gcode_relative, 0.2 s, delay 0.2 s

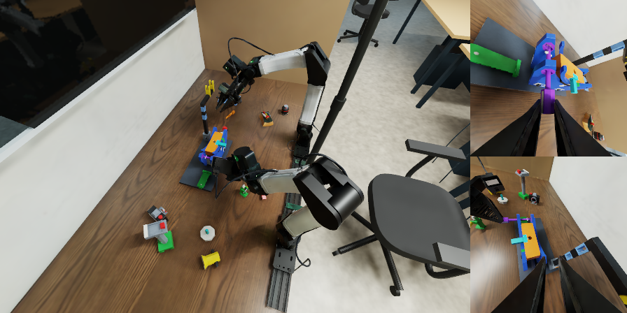R 398 -151 214, 41 76 -50, 91 -30 30, 20. L 306 43 106, 71 -50 -49, 0 -70 71, 19. Camera 117 508 782, 19 -59 -79, -95 -31 0

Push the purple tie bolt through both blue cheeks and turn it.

T1 G91 G1 X0.0 Y0.0 Z0.0 A0.0 B0.0 C0.0 S20.3
T2 G91 G1 X1.7 Y-0.1 Z0.0 A0.0 B0.0 C0.0 S6.3
